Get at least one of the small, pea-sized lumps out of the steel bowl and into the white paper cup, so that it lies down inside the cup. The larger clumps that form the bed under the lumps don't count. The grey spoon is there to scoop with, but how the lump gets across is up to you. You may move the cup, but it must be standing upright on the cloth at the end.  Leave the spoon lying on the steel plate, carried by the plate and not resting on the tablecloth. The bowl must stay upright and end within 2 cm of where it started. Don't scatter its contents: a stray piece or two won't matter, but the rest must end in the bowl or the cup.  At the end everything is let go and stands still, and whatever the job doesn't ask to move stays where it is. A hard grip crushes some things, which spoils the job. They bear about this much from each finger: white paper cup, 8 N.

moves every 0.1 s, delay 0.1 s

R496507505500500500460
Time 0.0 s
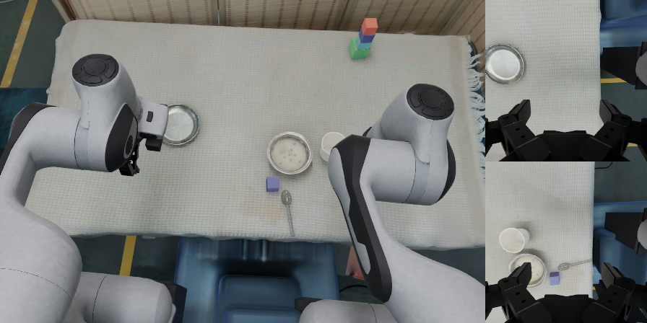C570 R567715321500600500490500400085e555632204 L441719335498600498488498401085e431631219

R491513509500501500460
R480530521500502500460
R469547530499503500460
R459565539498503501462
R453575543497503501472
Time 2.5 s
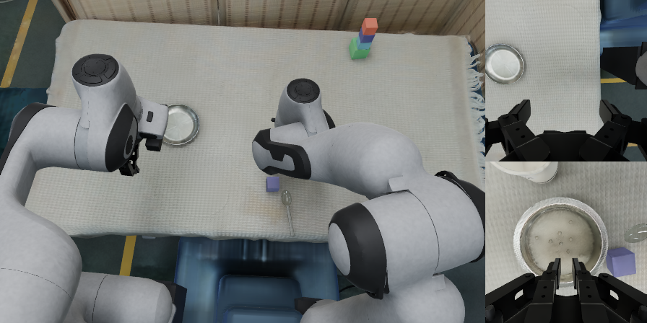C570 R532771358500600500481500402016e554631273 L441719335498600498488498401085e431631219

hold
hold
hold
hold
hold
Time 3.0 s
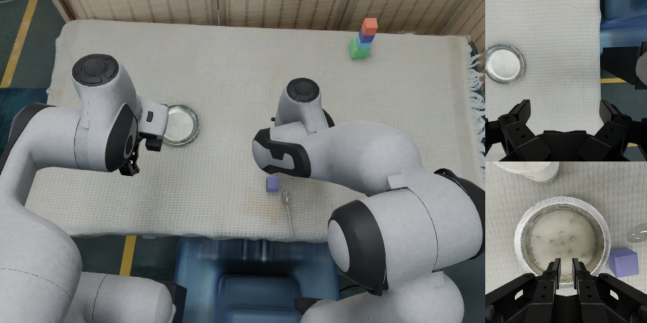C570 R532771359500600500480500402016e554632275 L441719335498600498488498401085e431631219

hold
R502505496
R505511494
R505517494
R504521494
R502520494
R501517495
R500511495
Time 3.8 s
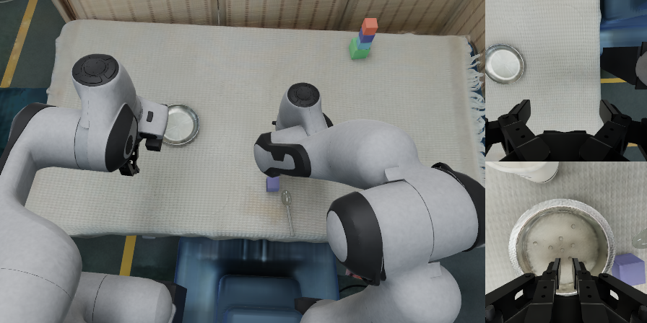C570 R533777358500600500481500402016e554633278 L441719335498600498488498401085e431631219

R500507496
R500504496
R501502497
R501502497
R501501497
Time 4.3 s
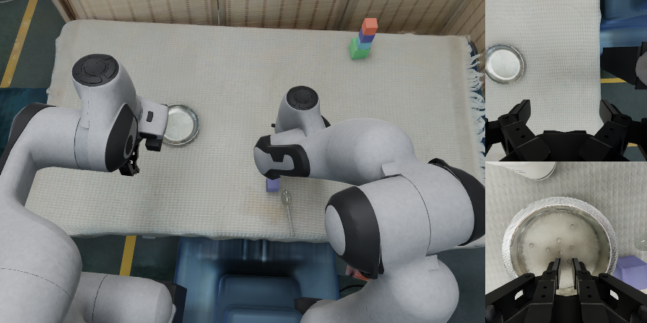C570 R533779358500600500481500402016e554634280 L441719335498600498488498401085e431631219

R501501497
R501501497
R501501496
R501501496
R501501497
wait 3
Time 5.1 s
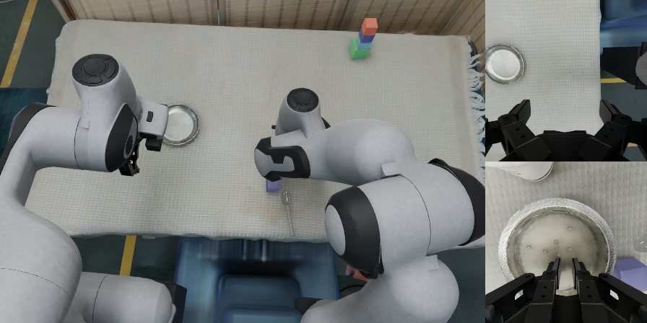C570 R533780357500600500481500402016e554634280 L441719335498600498488498401085e431631219

hold
R500499500500501500484
R500499500500501500484
R500499500500500500485
hold
R500499500500500500495
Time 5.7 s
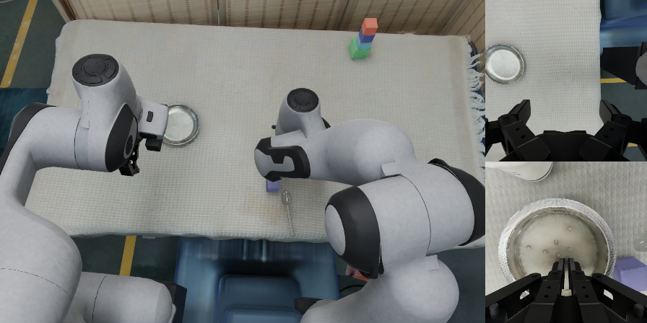C570 R533780357500600500480500402005e554634279 L441719335498600498488498401085e431631219

R500499500500500500495
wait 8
R500489500
R500480500
R510460501500491500495
R520443501499482500495
R539436503499469500495
R554435504499460501495
R563454505499459501495
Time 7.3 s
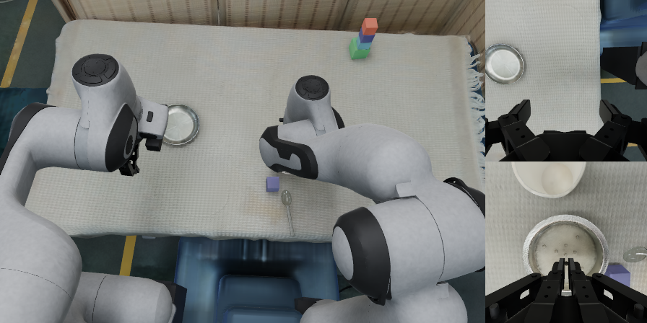C570 R540765359502600501500501400005e556630270 L441719335498600498488498401085e431631219

R566475505498461502495
R557493505498467502495
R546503505497472503495
R529505505497480503495
R516505505497486503495
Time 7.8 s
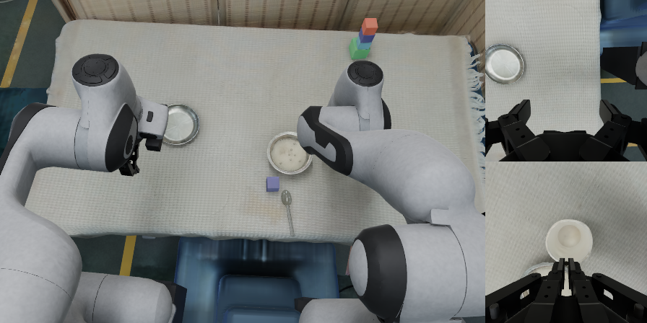C570 R564755360503600502543500410005e559627261 L441719335498600498488498401085e431631219

R505505506497492503495
R499505506498495503495
R498506506498497503495
R497506506498498503495
R497506506498498503495
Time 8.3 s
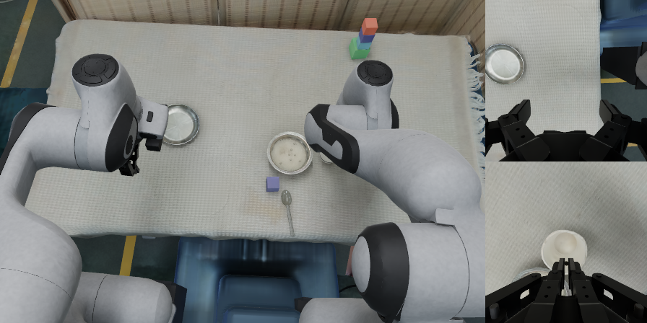C570 R567755360503600502551500414005e560627262 L441719335498600498488498401085e431631219

R498506506498498503495
R498506505498499503495
R499504504498500502495
R499502503
hold
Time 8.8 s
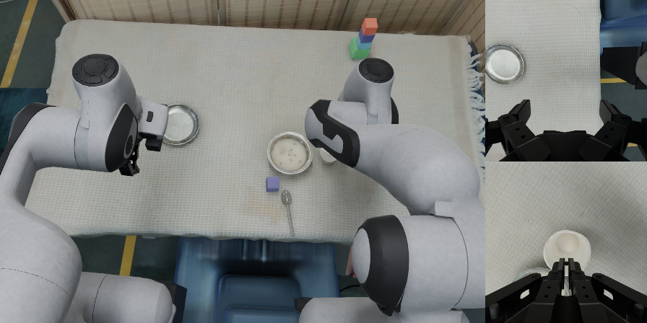C570 R567757362501600500552499415005e561628264 L441719335498600498488498401085e431631219

hold
R499498498
R500498497
R501498497
R501498497
R501498497
R500498497
R500498497
R502505498
R504512498
R505523498
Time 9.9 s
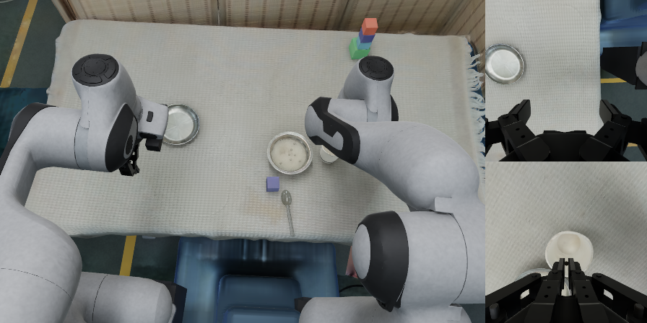C570 R567757362500600499552499415005e561628266 L441719335498600498488498401085e431631219

R506534499
R505540501
R504543503
R504537504
R504529504
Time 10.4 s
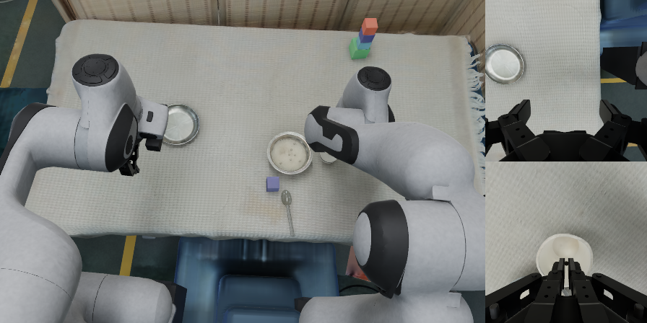C570 R567766361499600499551499414005e562630270 L441719335498600498488498401085e431631219

R505519505501499499514
R505511505501499499506
R505506505502498498506
R505505505
R504505505
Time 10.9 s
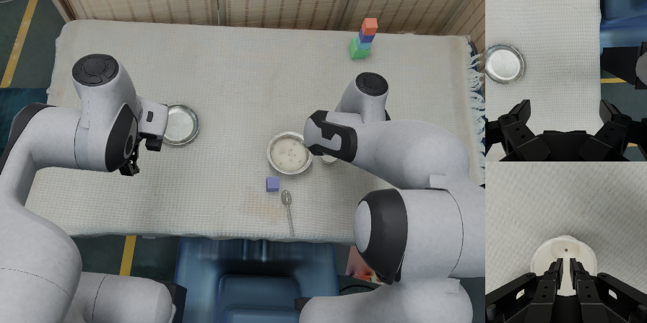C570 R567770361499600498551499414012e563631273 L441719335498600498488498401085e431631219

R504506504
R504506503
R502506502
R501505501
R499503501
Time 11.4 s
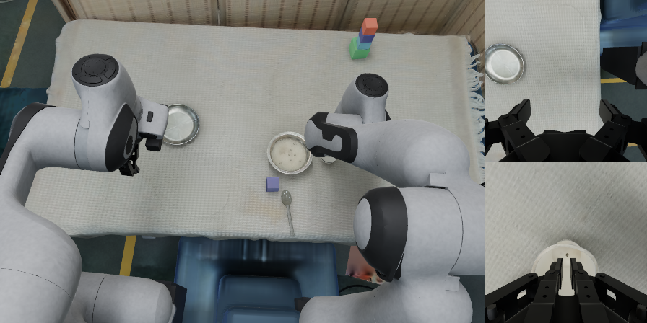C570 R569771362500600500552500415011e563632274 L441719335498600498488498401085e431631219

hold
R498499501
R498498501
R499498501
R500498501
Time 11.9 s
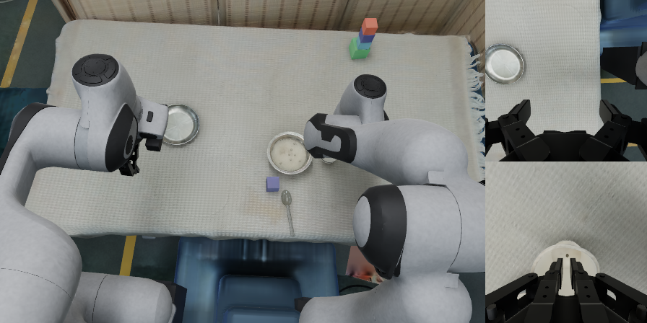C570 R568772362500600500553500415011e563632275 L441719335498600498488498401085e431631219

R501498501
R501498501
R500498501
R500498500
hold
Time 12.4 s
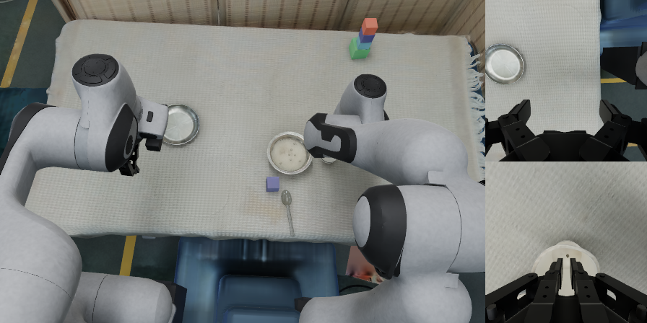C570 R568772362500600500552500415011e563632275 L441719335498600498488498401085e431631219

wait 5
R500491499 L492500498
R500483499 L484500497
R499471499 L464500493
R499460498 L445500489
R492466489500494501512 L434500484
R485475480500487501512 L433500480
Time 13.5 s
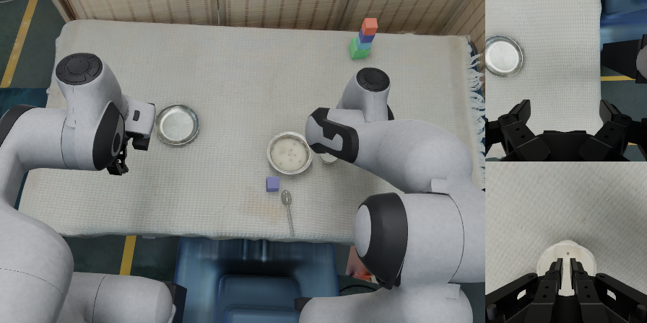C570 R569765363501600500552499415011e562630271 L433718335498600498489498401085e431632218

R472493463499475502512 L443501479
R462508447499466502500 L454501480
R454517434499460502500 L469502483
R450520428500457503500 L479502486
R450519426501457503500 L489502488
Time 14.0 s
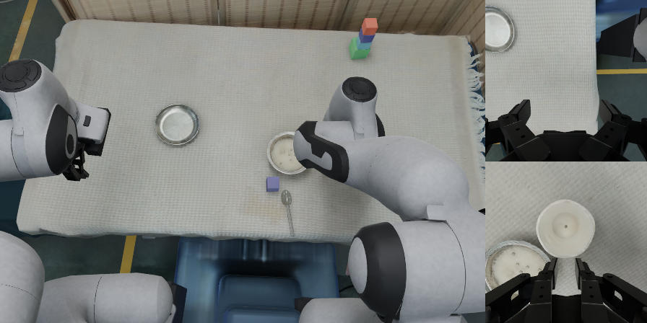C570 R558764351502600498578498438023e559627261 L413718332499600499490498401085e432633216

R452516428501456502500 L494502489
R459513435502459502500 L497502490
R463511442502461502500 L497502490
R471508452502466502500 L497502490
R477506461502469502500 L498502491
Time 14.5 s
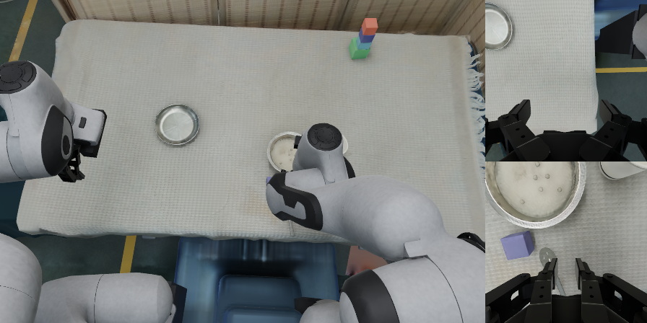C570 R541771328501600498599498487023e554625251 L412718331498600498489498401085e432633215

R485503472502478502500 L498501493
R490502480502484502500 L499500496
R495500488502491502500
R498499492502495502500
R499499495502498502500
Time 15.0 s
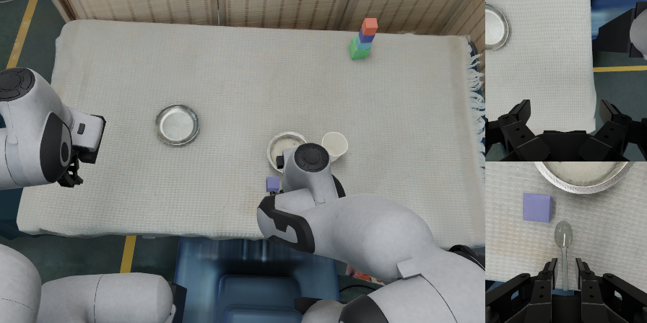C570 R536772320502600498599499511023e553624246 L411718329498600499488498401085e432634213

R500499495
R500499495
R500499495
R500499495
R500498496
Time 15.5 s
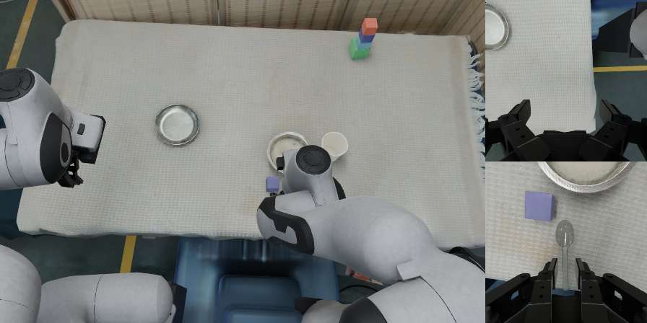C570 R535773319500600499599500512023e553624246 L411718329498600499488499401085e432635213

R500498498
hold
hold
hold
hold
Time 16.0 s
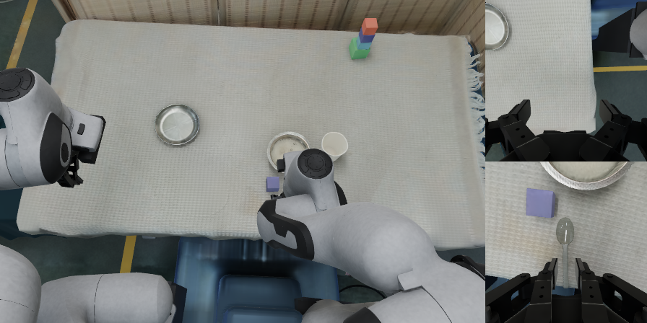C570 R536772318500600501599500512023e553624243 L411718329498600499488499401085e432634213

hold
hold
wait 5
L500499502
hold
hold
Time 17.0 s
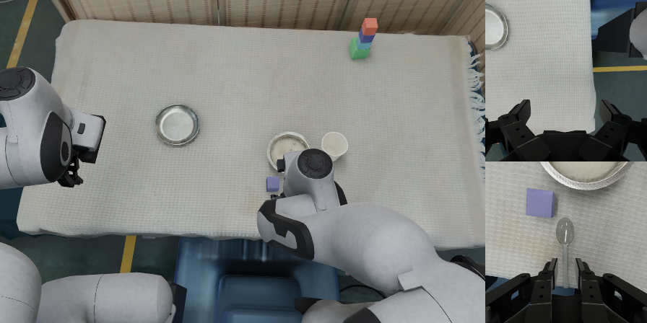C570 R536772318500600501599500512023e553624243 L411719329498600498488498401085e432634213

hold
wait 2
R499510501
R499518500499499500500
R498527501
R498533501
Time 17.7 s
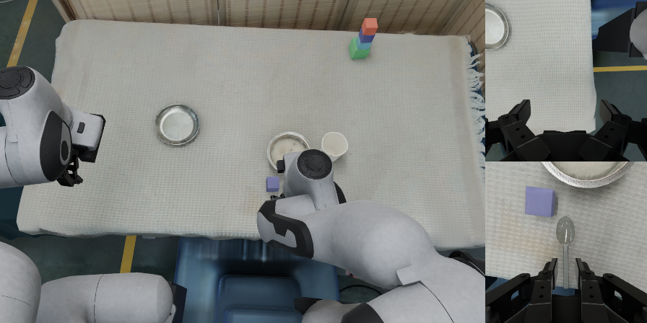C570 R535774318500600500599500512023e553624246 L411718329498600498488498401085e432634214

R499531502
R500527503
R500519504
R499513506
R499508506
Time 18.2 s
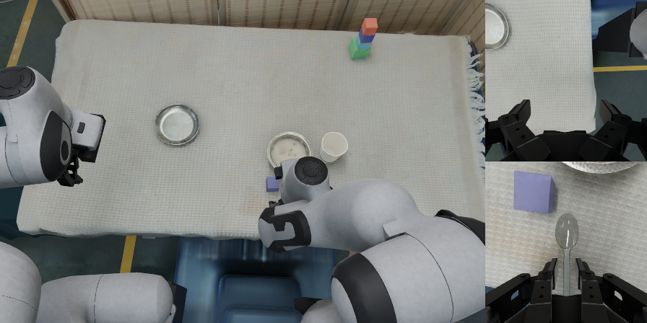C570 R535783317499600498599501514023e553626259 L411718329498600498488498401085e432634214

R500505506
R501503505
R501502505
R501502505
R501501505
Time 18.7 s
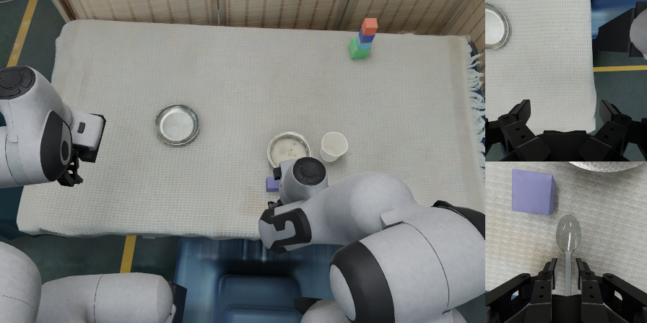C570 R535785317499600498599501514023e553627262 L411718329498600498488498401085e432634214

R502501505
R502501505
R502501505
R502501504
R501501502
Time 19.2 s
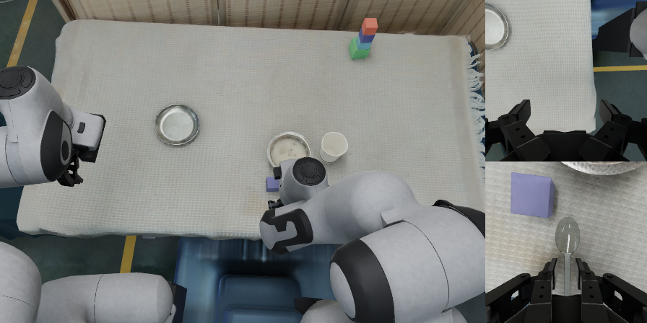C570 R535785318500600499599500513023e553627263 L411718329498600498488498401085e432634214

hold
hold
hold
hold
hold
R500499500500500500477
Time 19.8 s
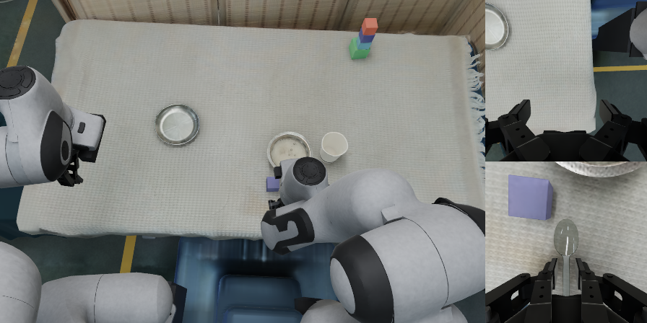C570 R535785318500600499599500513023e553628263 L411718329498600498488498401085e432634214

R500499500500500500477
R500499500500500500478
R500499500500500500491
R500499499500500500491
R500499499500500500491
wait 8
R500491500
R500482500
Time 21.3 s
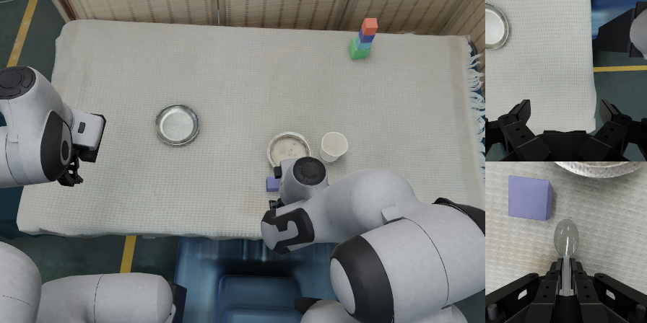C570 R535785318500600500599500513009e553627262 L411718329498600498488498401085e432634214

R499461500
R499441502
R498421503500498499491
R496407503
R492402503
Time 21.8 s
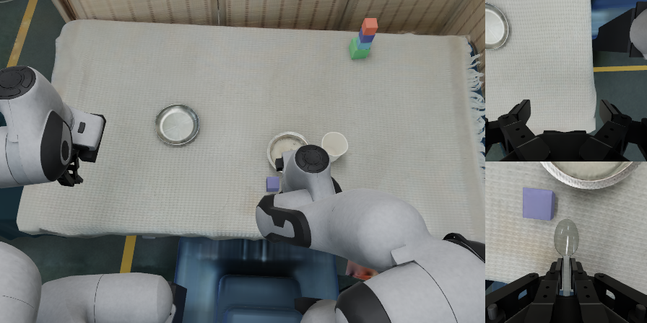C570 R535772319500600496599500512009e553625247 L411718329498600498488498401085e432634214

R489402504501498500491
R479411512
R469420520499499501491
R454438532
R443453541497501501491
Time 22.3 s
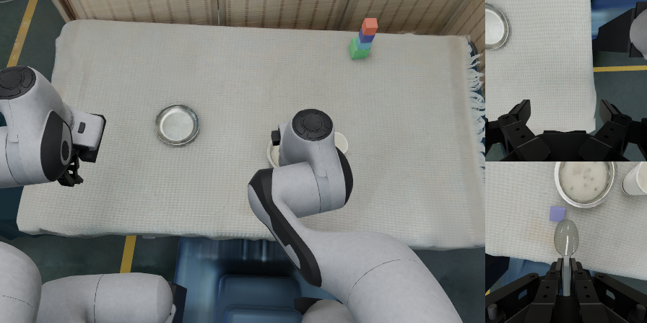C570 R529738324502600498599498514009e555626220 L411719329498600498488498401085e432634214

R434472549495501501491
R429487555494501501491
R427500560493501500491
R428507563493501499491
R429509564494500498491
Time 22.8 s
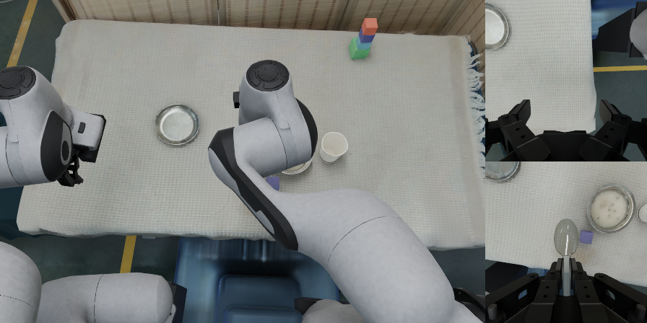C570 R506725339499600498599501513009e552625236 L411719329498600498488498401085e432634214

R430509564494500498491
R430510564495500498491
R431512564496501498491
R432522563496501498491
R434532562496501498491
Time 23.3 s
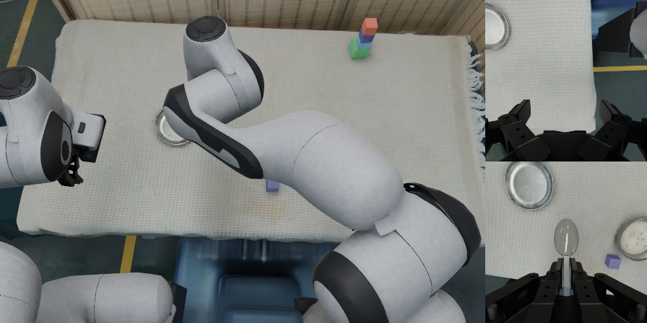C570 R481727359499600494599502514009e545630267 L411719329498600498488498401085e432634214

R440548557496501498491
R446560554497501497491
R457572546497501497491
R466578539498501497491
R477576531499501497491
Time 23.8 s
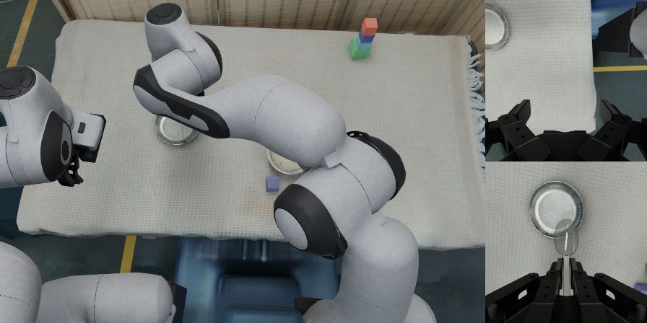C570 R460745375499599489599503514009e535648292 L411719329498600498488498401085e432634214

R484571526500501497491
R490558521501501497491
R494548517502501497491
R496533515503501497491
R497523513503501497491
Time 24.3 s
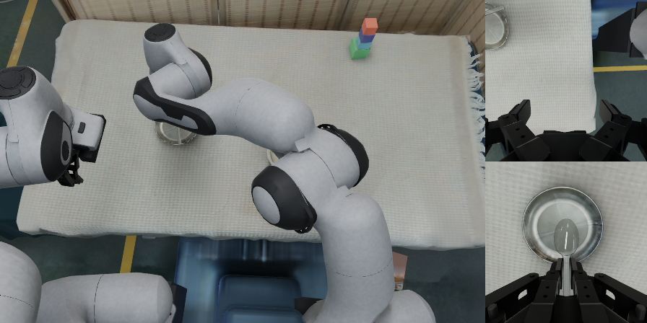C570 R455768379499599485599503514009e529664303 L411719329498600498488498401085e432634214

R499513511503501497491
R500507510503500497491
R501505510503500497491
R501505509503500497491
R502506508503500497491
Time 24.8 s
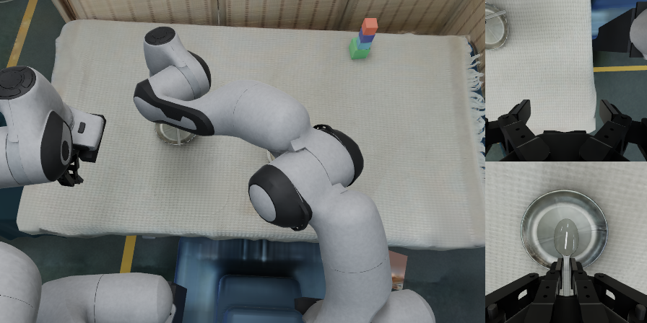C570 R454771380499599485599503513009e527667304 L411719329498600498488498401085e432634214

R502506508503500497491
R501506506503500497491
R500505505
R499503503
R499501502
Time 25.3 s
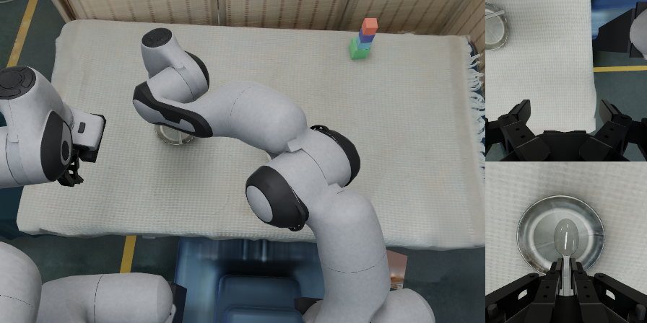C570 R454773382502599487599500514009e526668304 L411719329498600498488498401085e432634214

hold
hold
hold
hold
hold
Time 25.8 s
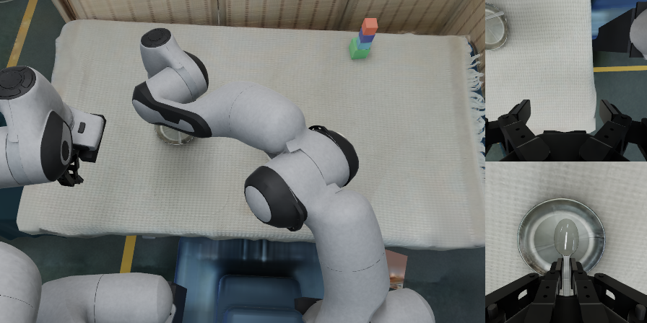C570 R454773383502599488599499513009e526669305 L411719329498600498488498401085e432634214

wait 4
R498506502
R495512505
R493520507
R492527508
R492527507
R493524506
R495517505
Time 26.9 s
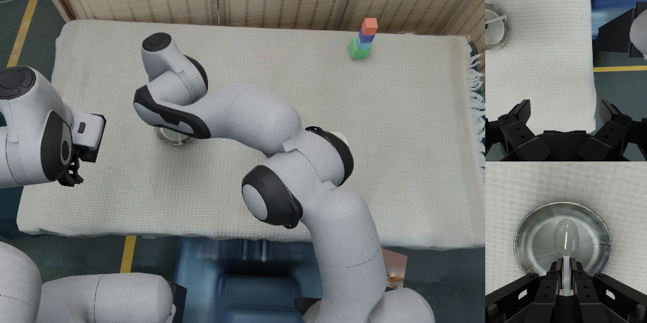C570 R453780384502599487599500513009e525673306 L411719329498600498488498401085e432634214

R496511505
R497506504
R497504504
R497503503
R497503503
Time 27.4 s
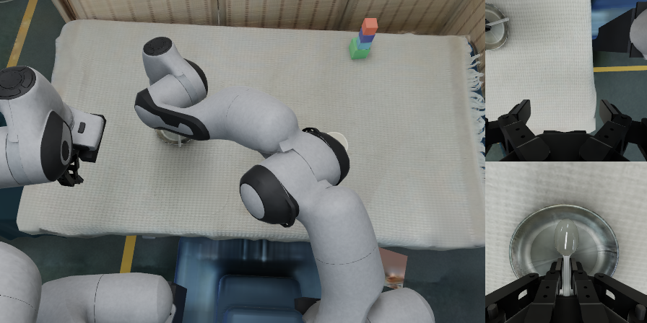C570 R453783384502599487599500513009e524676307 L411719329498600498488498401085e432634214

R497503503
R497503503
R497503503
R497503503
R497502503
R498502502
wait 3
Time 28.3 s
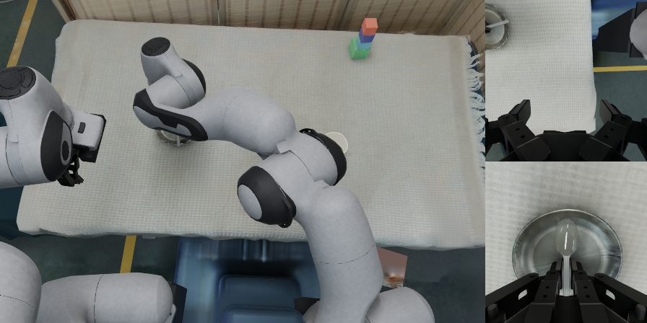C570 R452784385502599488599500513009e523677307 L411719329498600498488498401085e432634214

R502500499
R502500499
R502500499
R502500499
R502500499
R502500499
R502500499
hold
R501500499499500500514
R501500499499500500514
R500500499499500500514
R499500500500500501507
